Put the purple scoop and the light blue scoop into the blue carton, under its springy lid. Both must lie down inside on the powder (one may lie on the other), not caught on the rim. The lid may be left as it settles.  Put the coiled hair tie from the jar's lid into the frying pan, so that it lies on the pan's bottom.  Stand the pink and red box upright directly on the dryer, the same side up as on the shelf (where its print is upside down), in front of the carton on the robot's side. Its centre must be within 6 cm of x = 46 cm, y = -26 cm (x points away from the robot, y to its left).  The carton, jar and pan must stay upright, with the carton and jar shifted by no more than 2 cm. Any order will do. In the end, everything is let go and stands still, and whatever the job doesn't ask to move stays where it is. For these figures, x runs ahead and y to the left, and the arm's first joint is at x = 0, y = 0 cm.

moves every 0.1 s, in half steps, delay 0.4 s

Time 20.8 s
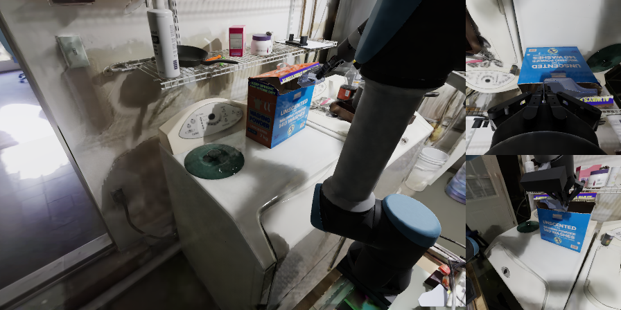C536 R584568483457578546427499432002

R445446555
R441458562
R443488560504504498498
R449510555505508493498
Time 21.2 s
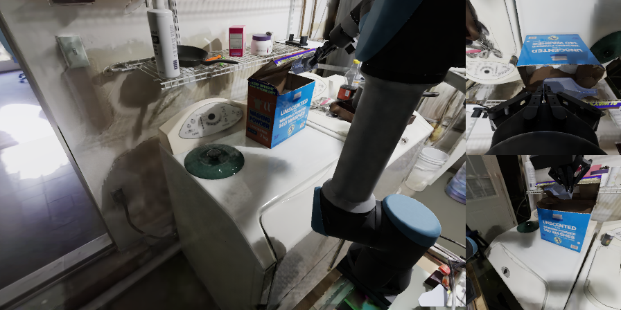C536 R577557491456577547427500432002

R467544533512518483498
R482562520518524474498
R498572504523530468498
R500568500523530466498
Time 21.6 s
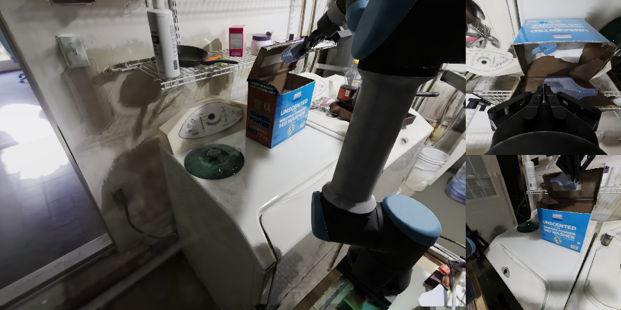C536 R568551501457576548426501433002

R502554498514528455498
R500540498505526443498
R500530500496524436498
R498530500496524436498
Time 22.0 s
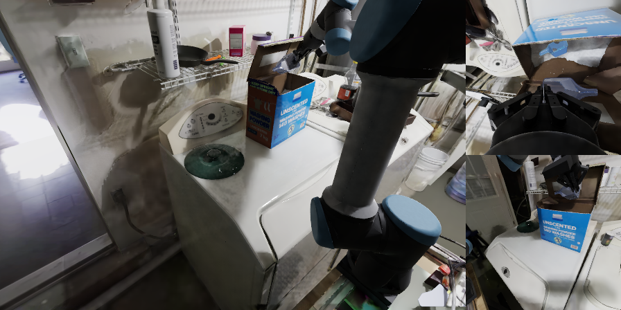C536 R565563505478575562418520446002

R496536500494516452498
R492542499491510467498
R488548497483500490498
R482552496476496500498
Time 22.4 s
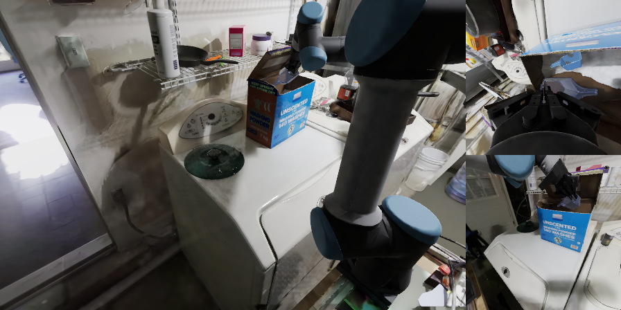C536 R566571505515575565423550460002

R475546488464490523498
R472536482455486538498
R468528475445484553498
R465524471439482558498
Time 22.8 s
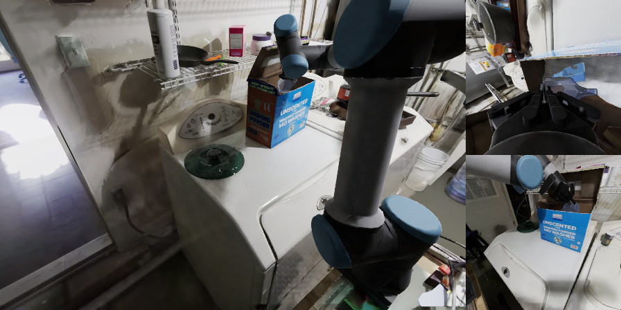C536 R565579504532575558432561459002

R465524471439484556498
R470522475443484554498
R478530482456488540498
R485538489467490529498
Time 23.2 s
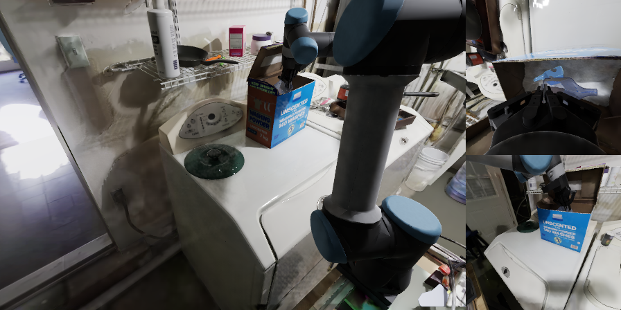C536 R559586501507594534425528440002

R491548495479494512498
R496550500486498505498
R498548502490500501498
R500546502492500501498
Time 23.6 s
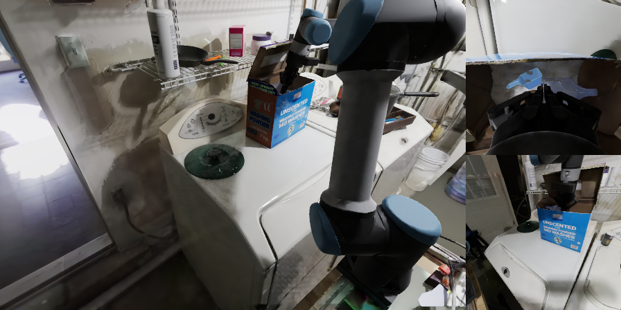C536 R554591496476597500430483431002

R500528500494498501526
R500514500498500500526
R500502500500500500525
R500502500500500500513
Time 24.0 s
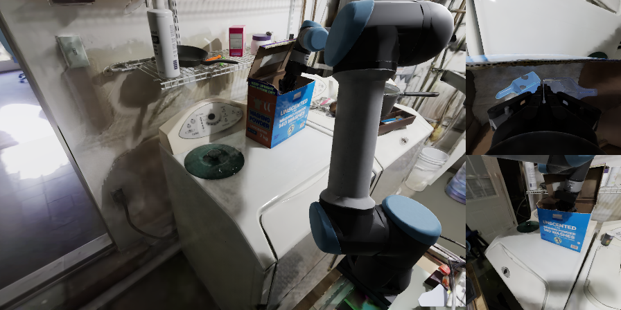C536 R553600496472595491432473432002

hold
hold
hold
hold
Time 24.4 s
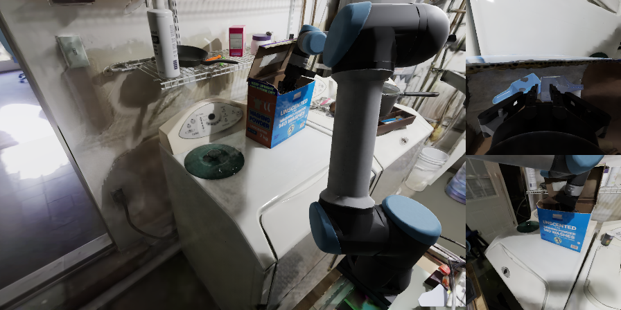C536 R553603496471595490432472432027

R500476502510502497500
R500452504520504496500
R501410506536508495500
R499384508544508494500
R502364502548508494500
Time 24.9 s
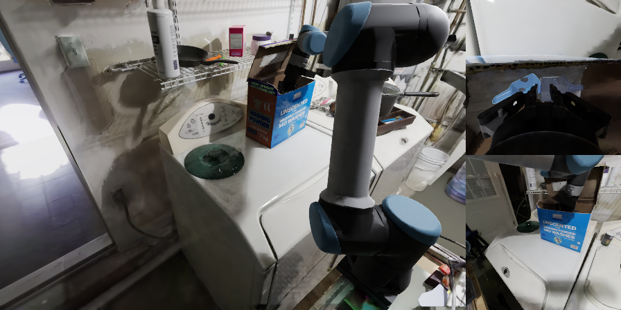C536 R553602496472595490432472432028

R508360495546508496500
R522360474535506505500
R534358461525502512500
R534360457520504516508
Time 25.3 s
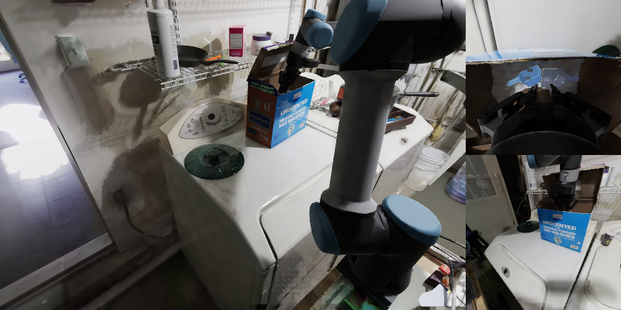C536 R554590497474596508429486431028

R525362464520508516508
R493368487523524514532
R469372507525536514524
R429392541527550512540
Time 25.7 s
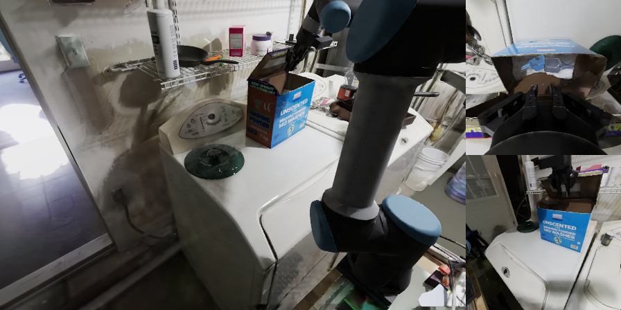C536 R558562493472591532426501433028

R411410558527552510529
R391442580525548508524
R386462589523544508512
R383482597521540506506
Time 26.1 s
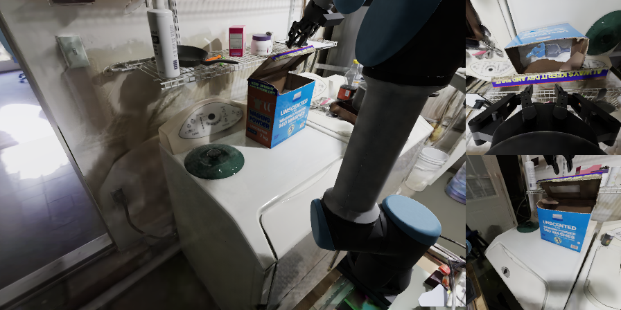C536 R556540492471582549416503446055

R383490599521538506500
R383498601518534504500
R383498601519534506500
R386498597517534506500
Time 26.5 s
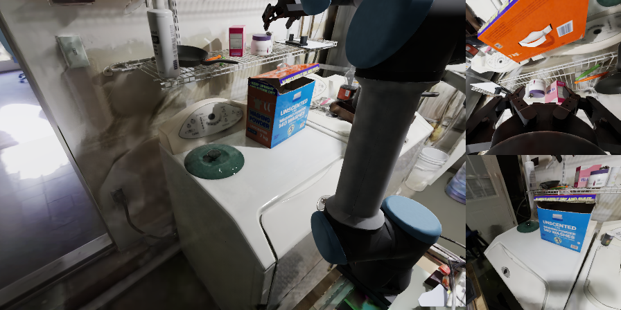C536 R538530506485572567404504474085

R392498592517532506500
R418500568512524503500
R440500548508516501500
R472502521504508502500
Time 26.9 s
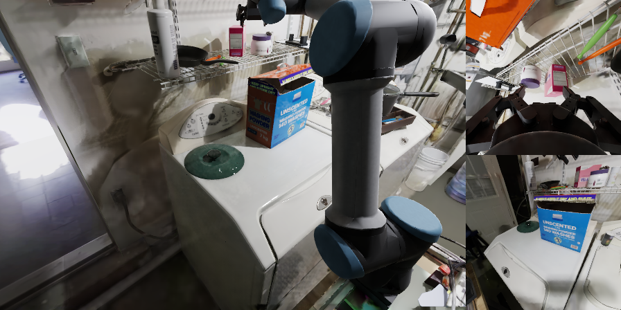C536 R517529525499563577400503497085

R485500509
R496502498
R498498498
hold
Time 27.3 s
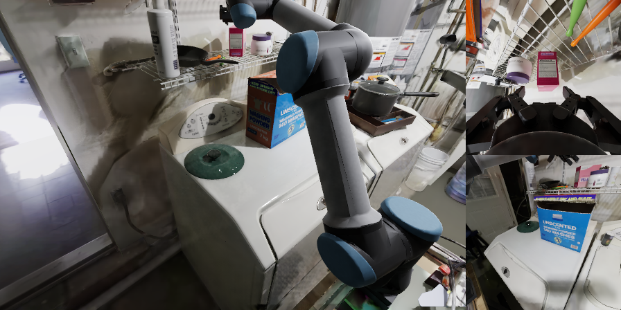C536 R503529537510558581401500511085

hold
R499510514
R501522530504500500500
R503538554506500499500
R504546566508500499500
R507548572508502497500
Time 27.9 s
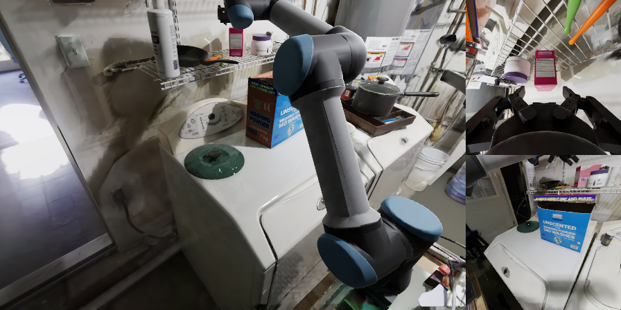C536 R502529538510557581401500512085

R506546568508502497500
R507534552
R508524537
R506512518500500500460
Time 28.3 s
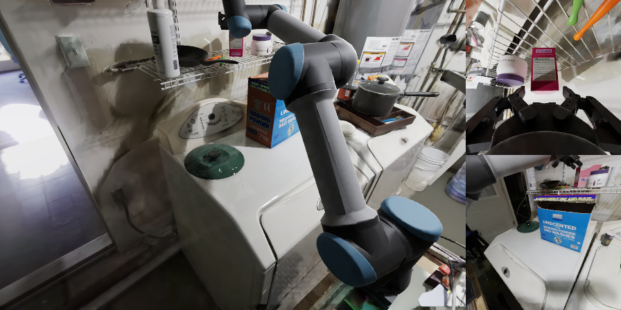C536 R503535547510554583401500512085

R505506510500500500460
R502504504500500500460
R502500504500500500460
R502502502500500500460
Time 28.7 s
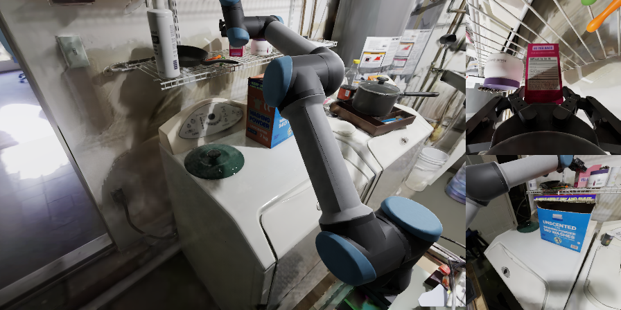C536 R503541555511552585401500513084

R502502502500500500460
R502502502500500500460
hold
hold
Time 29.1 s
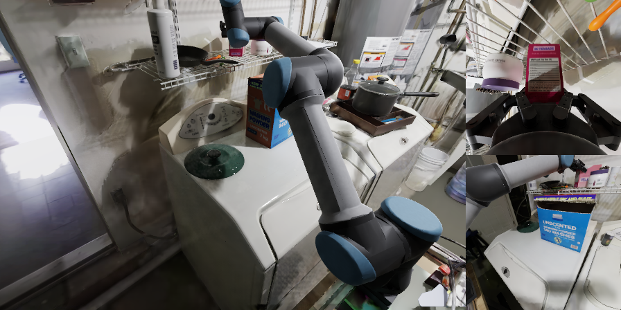C536 R503541556511552585401500513060

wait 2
R497480490500488500490
R494458480500474500490
R491424467500456500490
R488402457500448500490
R503400442502450502490
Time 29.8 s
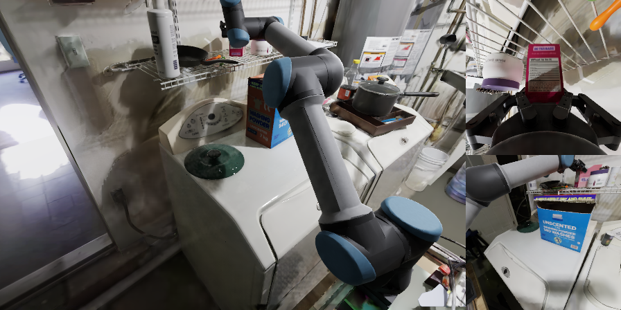C536 R504541556510552585401500512060

R518412432502456502490
R554444413502474502490
R575464401502486500490
R598486386
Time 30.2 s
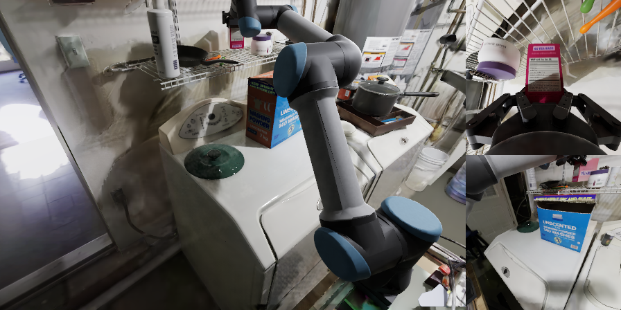C536 R502530550488553584401500486060

R602484384502496500490
R607488382
R605488382502496500490
R605490382
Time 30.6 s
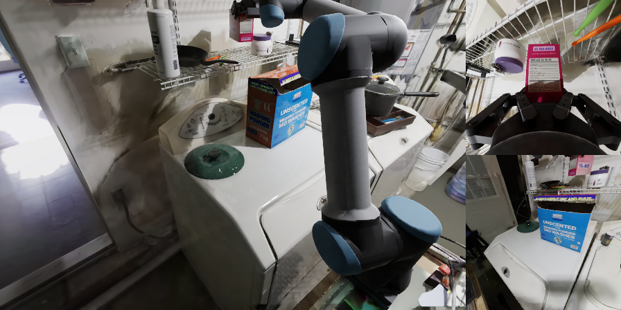C536 R512523536475553581404500470060

R605492382502496500490
R606492384
R606492384502496502490
R605492382
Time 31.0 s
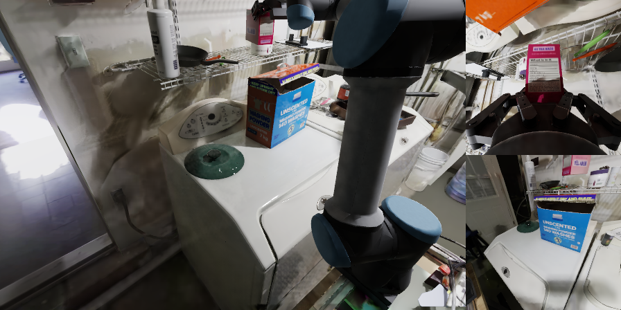C536 R531522515473553581405500469060

R605494382
R603496382502498500490
R604498384
R600516386502496500490
